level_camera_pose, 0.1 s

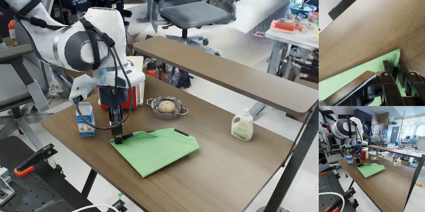R -113 548 639, 4 98 -18, -18 18 97, 16. Camera 568, 0 57 82, 100 0 0
R472637410504598482482518597016

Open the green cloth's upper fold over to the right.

R471635409503599485482516597016
